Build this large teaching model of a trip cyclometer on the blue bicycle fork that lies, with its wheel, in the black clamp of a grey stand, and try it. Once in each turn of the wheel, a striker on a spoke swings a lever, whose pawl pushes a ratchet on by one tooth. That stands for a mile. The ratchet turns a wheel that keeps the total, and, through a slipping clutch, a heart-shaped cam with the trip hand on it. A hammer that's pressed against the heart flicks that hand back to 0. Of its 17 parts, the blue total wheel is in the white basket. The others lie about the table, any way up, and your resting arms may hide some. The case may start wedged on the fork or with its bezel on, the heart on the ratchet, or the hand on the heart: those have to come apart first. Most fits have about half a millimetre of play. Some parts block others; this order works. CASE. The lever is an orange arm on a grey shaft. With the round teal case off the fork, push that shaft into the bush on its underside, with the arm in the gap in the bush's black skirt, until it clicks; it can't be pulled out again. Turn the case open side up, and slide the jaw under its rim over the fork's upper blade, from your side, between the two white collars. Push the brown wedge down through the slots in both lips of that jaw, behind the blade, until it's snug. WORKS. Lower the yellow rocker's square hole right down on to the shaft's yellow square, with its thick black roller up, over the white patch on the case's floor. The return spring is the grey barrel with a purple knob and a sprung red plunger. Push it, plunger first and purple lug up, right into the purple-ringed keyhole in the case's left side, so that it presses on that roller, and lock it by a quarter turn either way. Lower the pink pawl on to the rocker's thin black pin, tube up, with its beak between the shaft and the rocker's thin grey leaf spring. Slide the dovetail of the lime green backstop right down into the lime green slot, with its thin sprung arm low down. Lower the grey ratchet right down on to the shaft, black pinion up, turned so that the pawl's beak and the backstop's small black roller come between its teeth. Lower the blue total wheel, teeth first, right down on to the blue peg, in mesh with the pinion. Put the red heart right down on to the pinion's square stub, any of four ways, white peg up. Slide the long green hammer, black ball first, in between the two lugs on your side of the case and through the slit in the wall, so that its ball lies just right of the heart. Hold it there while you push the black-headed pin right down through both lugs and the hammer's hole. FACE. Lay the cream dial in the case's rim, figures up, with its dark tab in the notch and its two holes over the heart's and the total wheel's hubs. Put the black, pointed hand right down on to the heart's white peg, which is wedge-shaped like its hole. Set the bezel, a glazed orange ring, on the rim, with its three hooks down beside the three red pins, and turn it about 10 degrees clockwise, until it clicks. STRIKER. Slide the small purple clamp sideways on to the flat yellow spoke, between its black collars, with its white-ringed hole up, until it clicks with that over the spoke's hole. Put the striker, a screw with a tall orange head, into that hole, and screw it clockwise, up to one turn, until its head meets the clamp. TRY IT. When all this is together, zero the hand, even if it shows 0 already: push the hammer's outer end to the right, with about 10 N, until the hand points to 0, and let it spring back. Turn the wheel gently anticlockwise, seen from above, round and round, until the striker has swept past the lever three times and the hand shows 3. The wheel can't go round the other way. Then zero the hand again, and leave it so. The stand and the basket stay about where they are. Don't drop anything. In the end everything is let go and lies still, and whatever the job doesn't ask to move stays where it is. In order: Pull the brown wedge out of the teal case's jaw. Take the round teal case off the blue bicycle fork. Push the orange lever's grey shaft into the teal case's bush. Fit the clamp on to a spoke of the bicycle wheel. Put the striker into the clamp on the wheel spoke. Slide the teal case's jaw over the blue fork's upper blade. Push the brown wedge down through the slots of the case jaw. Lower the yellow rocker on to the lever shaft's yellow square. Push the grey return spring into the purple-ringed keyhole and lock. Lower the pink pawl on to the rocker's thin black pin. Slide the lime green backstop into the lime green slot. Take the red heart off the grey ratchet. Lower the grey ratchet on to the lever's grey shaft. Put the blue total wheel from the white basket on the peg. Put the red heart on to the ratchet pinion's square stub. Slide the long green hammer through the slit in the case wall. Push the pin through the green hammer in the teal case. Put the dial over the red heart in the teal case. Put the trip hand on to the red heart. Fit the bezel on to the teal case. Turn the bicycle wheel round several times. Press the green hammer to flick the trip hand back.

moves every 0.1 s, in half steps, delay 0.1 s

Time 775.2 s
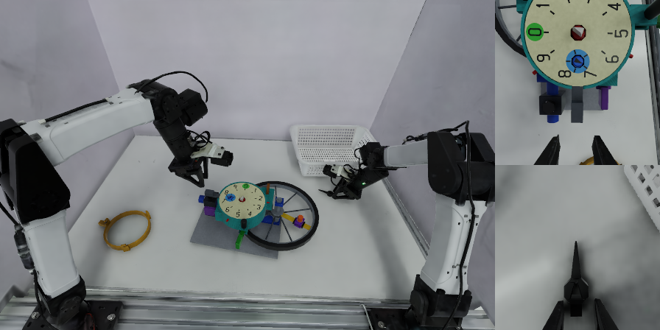C541 R584667398455587522544500590027 L473615366533594494480501402023

hold
hold
R500500500500498500473
R500500500500498500473
